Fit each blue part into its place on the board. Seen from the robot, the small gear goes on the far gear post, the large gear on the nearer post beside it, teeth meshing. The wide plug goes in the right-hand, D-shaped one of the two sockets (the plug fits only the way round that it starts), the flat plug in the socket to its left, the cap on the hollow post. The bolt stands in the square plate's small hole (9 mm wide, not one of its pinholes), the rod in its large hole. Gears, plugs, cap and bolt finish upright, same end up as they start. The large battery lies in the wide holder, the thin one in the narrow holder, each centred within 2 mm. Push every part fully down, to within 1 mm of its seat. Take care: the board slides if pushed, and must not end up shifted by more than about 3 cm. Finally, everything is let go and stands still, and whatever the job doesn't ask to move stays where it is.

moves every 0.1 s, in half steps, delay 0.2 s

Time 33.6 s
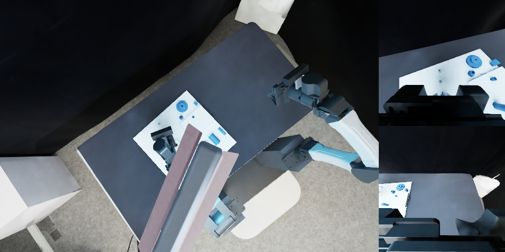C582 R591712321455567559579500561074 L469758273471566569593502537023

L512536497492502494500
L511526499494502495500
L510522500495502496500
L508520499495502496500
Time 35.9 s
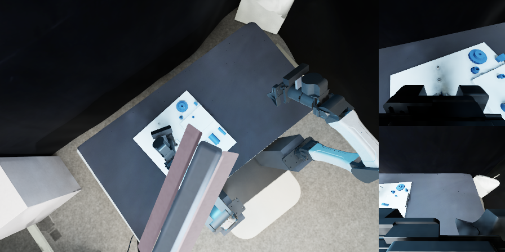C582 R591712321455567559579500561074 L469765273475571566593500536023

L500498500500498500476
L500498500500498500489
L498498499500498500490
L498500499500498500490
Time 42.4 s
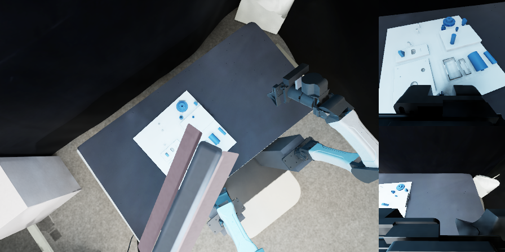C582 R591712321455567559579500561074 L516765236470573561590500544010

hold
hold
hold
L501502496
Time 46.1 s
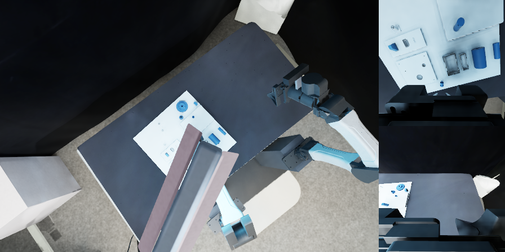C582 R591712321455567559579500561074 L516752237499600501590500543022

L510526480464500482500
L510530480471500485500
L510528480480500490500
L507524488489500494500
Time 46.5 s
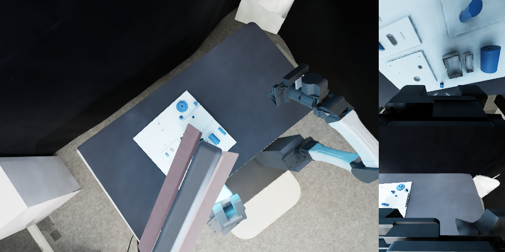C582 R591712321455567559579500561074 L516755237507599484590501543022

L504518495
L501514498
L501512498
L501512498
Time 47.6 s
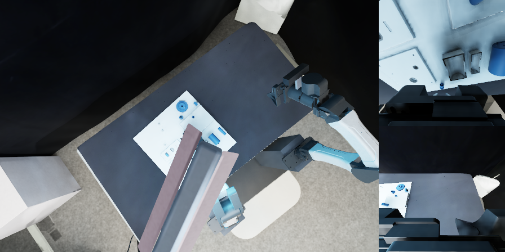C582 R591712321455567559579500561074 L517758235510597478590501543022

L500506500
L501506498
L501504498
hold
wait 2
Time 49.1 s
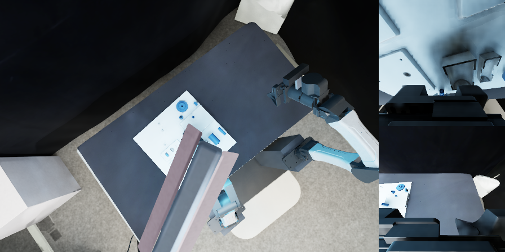C582 R591712321455567559579500561074 L518765233514594470590501543022

L491504521503500500500
L490504520
L491504518
L492504519506500502500
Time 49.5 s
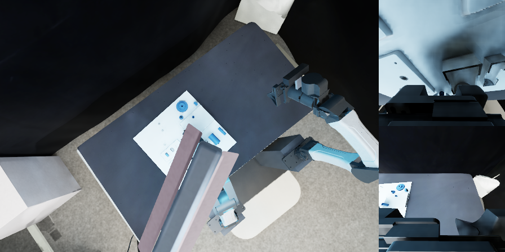C582 R591712321455567559579500561074 L518766233515593467590501543022

L492504519506500502500
L492504519506500502500
L491504518506498502500
L492502517506500502500
L493502515508500503500
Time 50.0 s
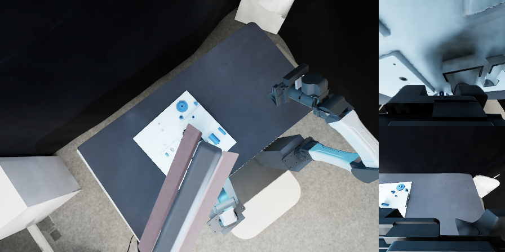C582 R591712321455567559579500561074 L518766233515593466590501543022

L496502515506500502500
L497502510
L497502510
L498502506
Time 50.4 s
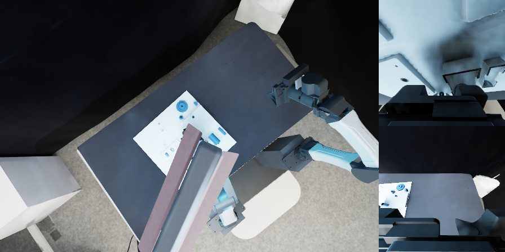C582 R591712321455567559579500561074 L518766234515593467590501543022

L499502504
L499502504
L497502510504500501500
L493500515506500502500
L493500515506500502500
L495500509
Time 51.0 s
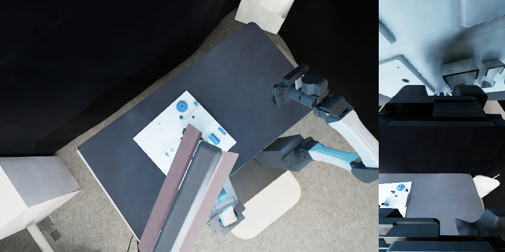C582 R591712321455567559579500561074 L517766235514594469590500543022

hold
L502500497
L502500497
L502500497
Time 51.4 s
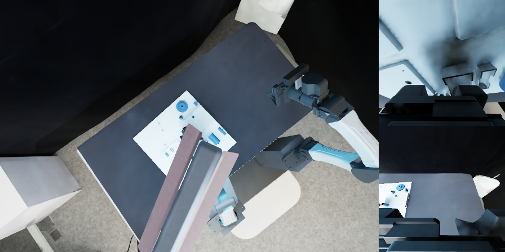C582 R591712321455567559579500561074 L516766237514595471590500543022

L502500497
L502500497
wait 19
L501494496
L502488494502500501500
L503490492
L505490491
L506492489500500500500
L506494489
L504496488
L504498488
L504498488
L507498488
L507498488
L506498487
L506498487
L506498487
L507498488
L506498487
L503492492
L502484497503500502500
L504478495506500502500
L502472494509500505500
L503470492508500503500
L505470491508500503500
L500472490505498504500
L499472489505498504500
L497474490505498504500
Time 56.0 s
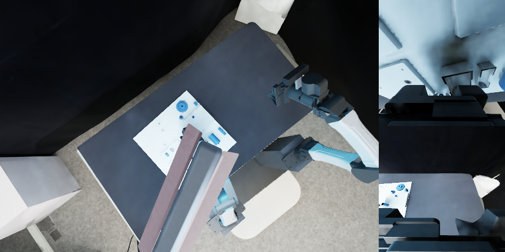C582 R591712321455567559579500561074 L517766236514595472590500543022

L499474492
L499474492
L499474492
L499474492
L497476495
L497482498
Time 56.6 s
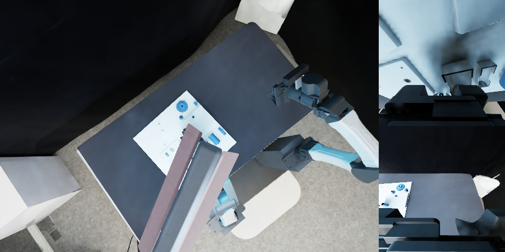C582 R591712321455567559579500561074 L517765236513595473590500543022

L499490494
L502496494
L502498494
L502498494
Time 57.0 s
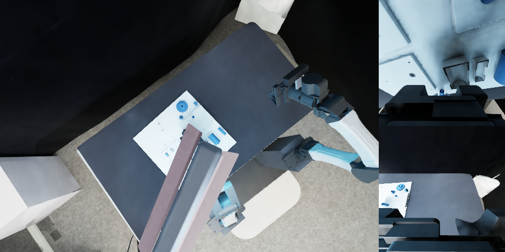C582 R591712321455567559579500561074 L517763236512596476590500544022

L502498494
L502498494
L502498494
L501500496
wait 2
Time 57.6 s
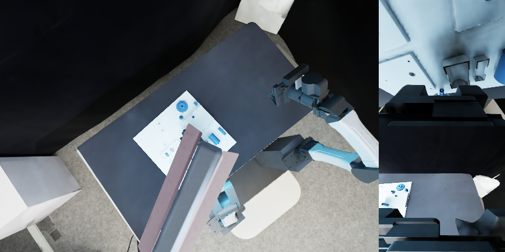C582 R591712321455567559579500561074 L517763236512596475590500544022

hold
L500506500498500499500
L501510498496500499500
L501514498494500498500
L501518498492500497500
L500520500492500497500
L500522500492500497500
L499520502494500498500
L499518502
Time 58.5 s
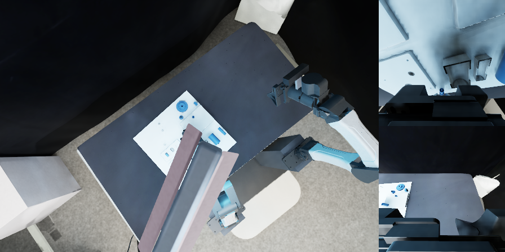C582 R591712321455567559579500561074 L517763235513596474590500544022

L498516503
L498516503
L498516503
L498516503
L498514503
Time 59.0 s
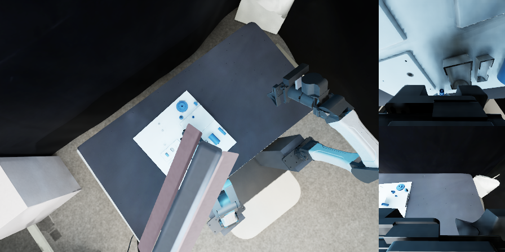C582 R591712321455567559579500561074 L517763235513595473590500544022

L498508506
L495502509
L495500509
L495500509
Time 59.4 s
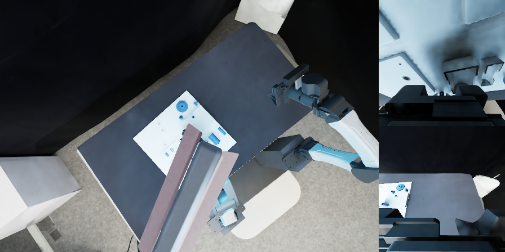C582 R591712321455567559579500561074 L518765234515594470590500544022

L497500508
L498500503
hold
hold
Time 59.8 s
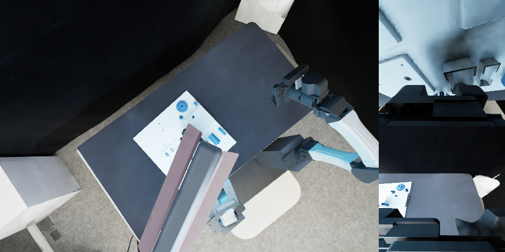C582 R591712321455567559579500561074 L517765235514595471590500544022

hold
L498500503
L496500505
L498500506
L498502506
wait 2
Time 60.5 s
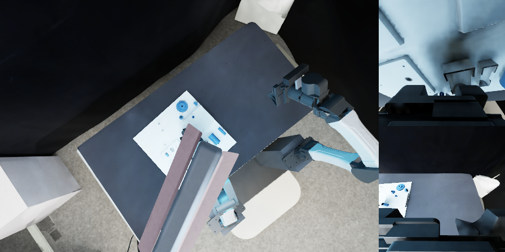C582 R591712321455567559579500561074 L517765236514595472590500544022

hold
hold
hold
L498500499500500500478
L498500499500500500478
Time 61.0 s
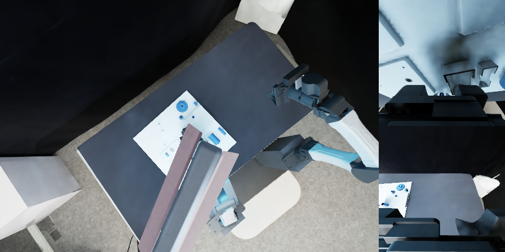C582 R591712321455567559579500561074 L517765236514595472590500544022

L500500500500502500489
L500500500500502500490
L500500500500502500490
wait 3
L498484499
L500468500
L500442500509500502490
L502420494516502505490
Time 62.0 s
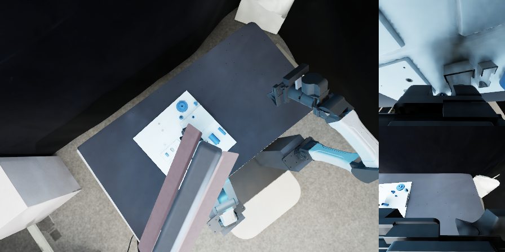C582 R591712321455567559579500561074 L516765237513595472590500544010

L503404490525502510490
L503394492534504512490
L488408496537506514490
L474430500539506512490
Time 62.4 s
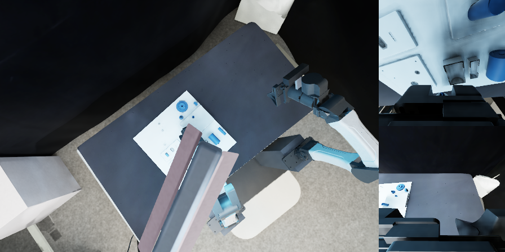C582 R591712321455567559579500561074 L515756239509598482590500544010

L461462505539506512490
L452482513543506513490
L453492524546508516490
L454492533549510516490
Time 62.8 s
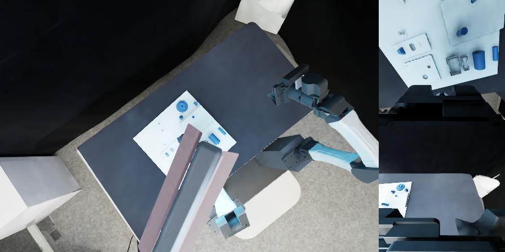C582 R591712321455567559579500561074 L509746239499600502590500543010

L458490541549510516490
L459490542550510514490
L461490540549510516490
L463488537549510516490
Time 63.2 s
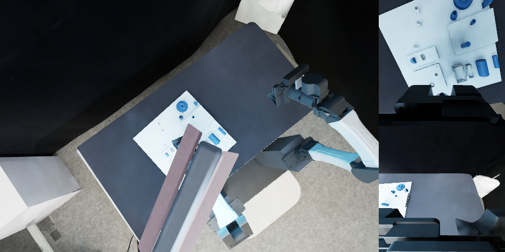C582 R591712321455567559579500561074 L501746243491598520591500541010

L465484538549510516490
L463482540549510516490
L465480538549510516490
L468480538546510516490
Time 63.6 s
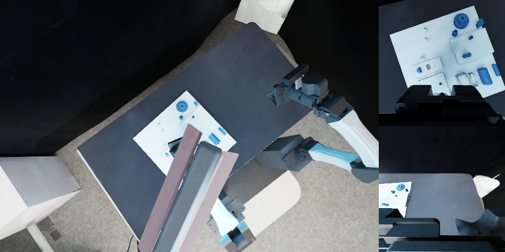C582 R591712321455567559579500561074 L496747245486593535592499540010

L469480537546510516490
L469478537545512517490
L470476535543512516490
L470474535543512516490
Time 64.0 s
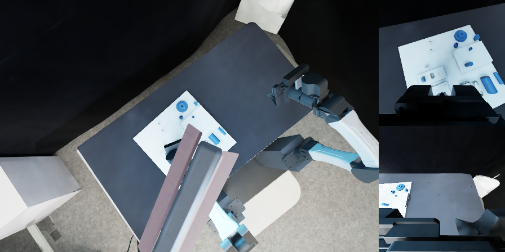C582 R591712321455567559579500561074 L490748249481584551592498539010

L470472535542510518490
L472472532542510518490
L474470530540510517490
L474468530540512517490
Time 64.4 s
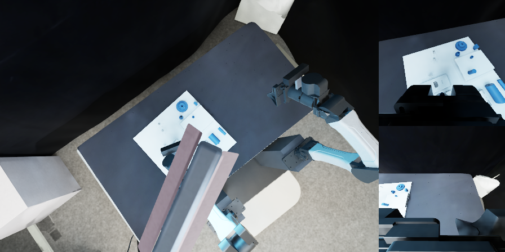C582 R591712321455567559579500561074 L484748253477574563593498537010

L474468530539512518490
L475474529538512517490
L478480528534510514490
L476486527533510513490
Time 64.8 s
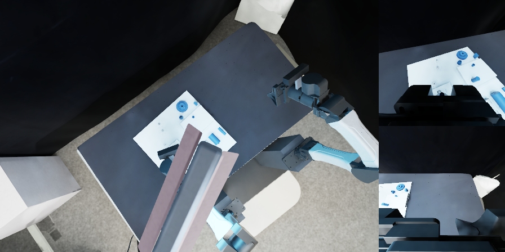C582 R591712321455567559579500561074 L478746257473560575594499535010

L477494525530510511490
L480502522528510509490
L482506519527508508490
L484506518525508507490
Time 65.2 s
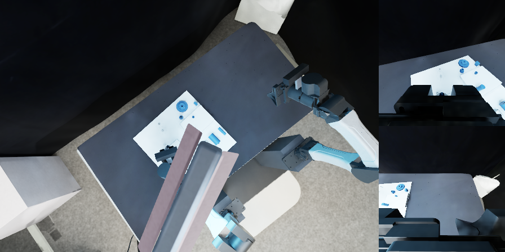C582 R591712321455567559579500561074 L472744260470548583594501533010

L489510514523508506490
L493514509523508506490
L502520504522508504490
L508524499520508503490
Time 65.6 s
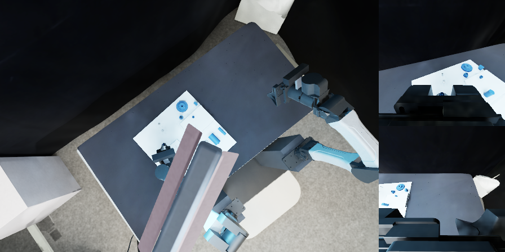C582 R591712321455567559579500561074 L468746263469538587594502533010

L511524499519508505490
L511522499519508505490
L510524497515508504490
L510526497512506501490
